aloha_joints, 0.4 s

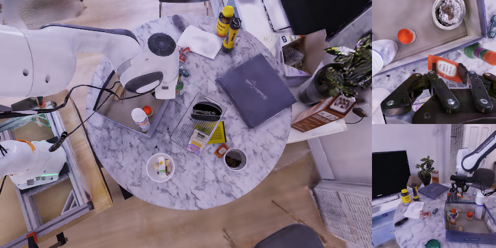R joints -14 20 15 -121 -3 140 73, 573 21 178, -2 5 -100, 94 34 0, 43. Camera 500 -288 942, 10 20 -98, 90 -44 0
[-0.246, 0.341, 0.269, -2.116, -0.057, 2.440, 1.267, 0.49]

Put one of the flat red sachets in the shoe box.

[-0.150, 0.104, 0.346, -2.551, -0.026, 2.660, 1.473, 0.03]
